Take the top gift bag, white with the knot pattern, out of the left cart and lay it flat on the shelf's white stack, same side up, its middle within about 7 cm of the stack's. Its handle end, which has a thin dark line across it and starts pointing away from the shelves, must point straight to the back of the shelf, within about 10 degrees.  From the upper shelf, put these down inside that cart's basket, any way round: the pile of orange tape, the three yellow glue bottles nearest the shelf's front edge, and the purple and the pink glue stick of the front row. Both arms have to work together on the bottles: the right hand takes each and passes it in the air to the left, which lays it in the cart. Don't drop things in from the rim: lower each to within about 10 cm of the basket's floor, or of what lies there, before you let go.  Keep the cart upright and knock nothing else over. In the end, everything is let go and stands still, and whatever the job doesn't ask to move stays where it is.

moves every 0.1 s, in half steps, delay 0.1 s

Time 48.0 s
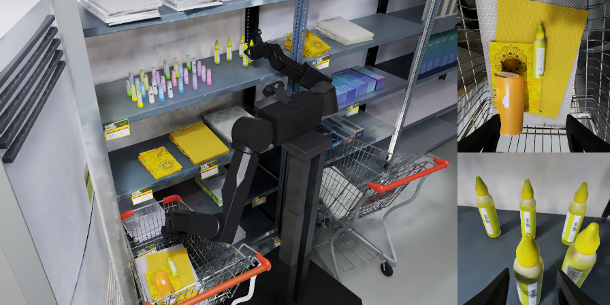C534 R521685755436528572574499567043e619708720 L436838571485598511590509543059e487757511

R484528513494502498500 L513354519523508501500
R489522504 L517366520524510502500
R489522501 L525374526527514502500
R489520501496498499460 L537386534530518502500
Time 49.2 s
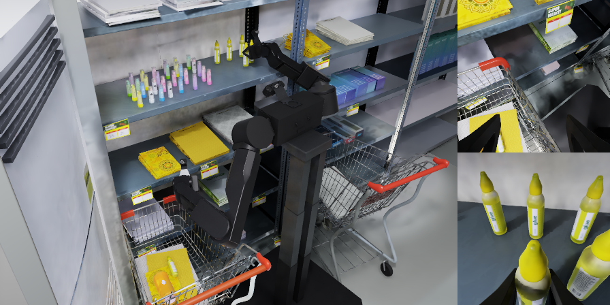C534 R520685752433531567571502570027e618709720 L456777597505564576599490502059e493743496

R566478359519468518490e582542467 L563418574548530501500
R565482348520466520490e579548462 L567422572548530499500
R562480346520464522490 L569422571548532499500
R548492352520466517490 L566426574544528498500
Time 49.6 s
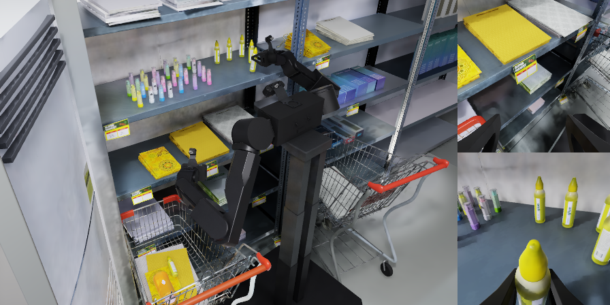C534 R529683726417517553554505584027e630717715 L468763611522538590597494479059e491750502

R534508364518468513490 L562432578541526498500
R489540373510464506490e497560479 L562442581535522496500
R463566388507466501490e468574486 L558452583531518494500
R437580392500462503490 L557462584528516492500
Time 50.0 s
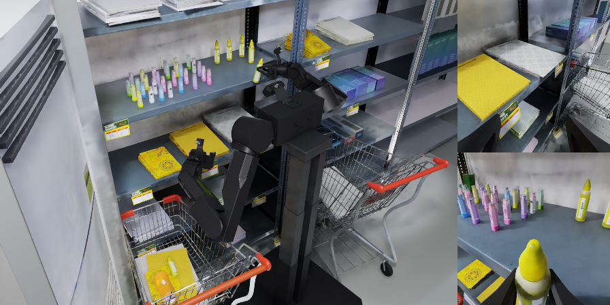C534 R531689703406508534535500594027e636726709 L478753626537515592593499463059e488761515

R431590390500460500490 L554464588526514491500
R430592397500464494490 L533478554515508494500
R426594399498464493490 L510494519505502497500
R424586404499466492490e420572477 L497506497
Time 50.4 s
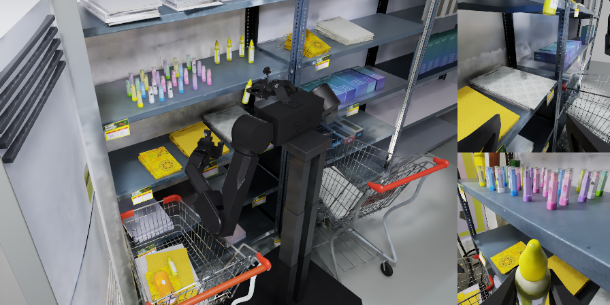C534 R517706681401509509508499600027e625741706 L487746640545500589589501455059e487770530

R423588417499472486490e417568475 L497506497
R419576422499476486490 L495506496
R421574426503478481490 L497506497
R417570425504478480490 L497504497
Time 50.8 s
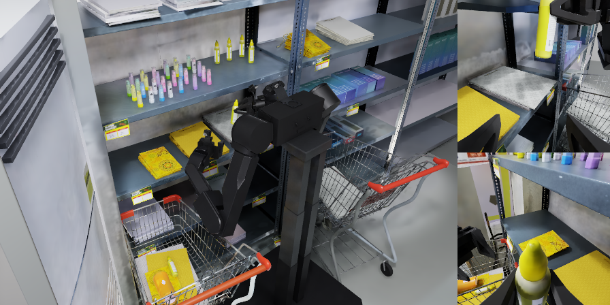C534 R502725664403519489488500599027e608753702 L487747640545500590590501455059e487770530

R410564424507478480490 L497502497
R439530457506486490490 L498502496
R475500492e471502497
R499488517e503498503
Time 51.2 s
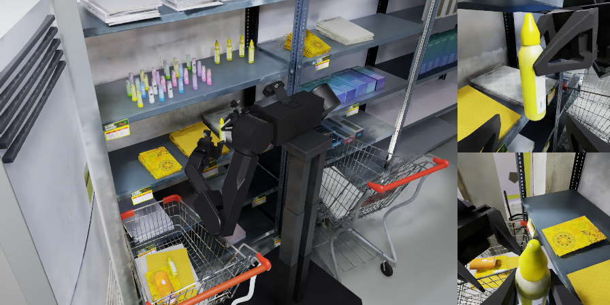C534 R489738650408532476475502597027e592758699 L487747640544500590590501456059e487770529

R500484516503504505490
R502488510
R504488508
R500490506
R500492506
